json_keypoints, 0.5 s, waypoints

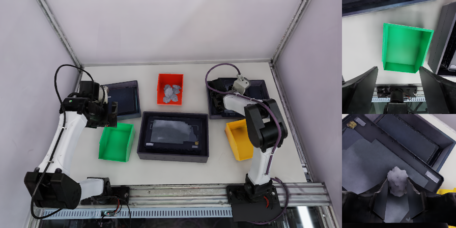R 422 -306 68, 48 -73 -48, -80 -59 10, 34. L 250 296 180, 40 0 -92, -1 -100 0, 79. Camera -174 -1 953, 52 3 -85, -1 -100 -3
{"right": {"points": [364.0, -218.1, 124.8, 443.6, -290.3, 65.0, 400.7, -322.1, 70.3]}, "left": {"points": [202.5, 295.6, 290.1, 250.2, 246.1, 179.9, 250.7, 345.3, 180.3]}}

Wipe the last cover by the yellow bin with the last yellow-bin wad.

{"right": {"points": [336.5, -213.0, 136.5, 410.8, -291.9, 82.7, 385.0, -310.2, 83.2]}, "left": {"points": [201.9, 295.8, 290.0, 249.9, 245.8, 180.0, 250.3, 346.0, 180.2]}}
